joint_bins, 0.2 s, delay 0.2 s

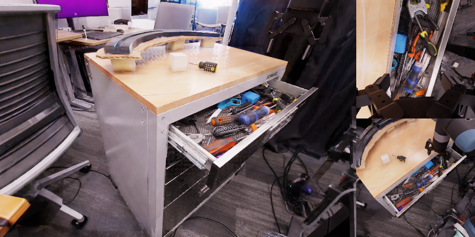R joints -193 -97 118 -111 -90 63, 431 35 85, 0 0 -100, -97 -24 0, 85. Camera 243 613 186, 60 -57 -56, -65 -76 8

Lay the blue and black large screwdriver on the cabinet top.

134 138 140 106 128 155 255
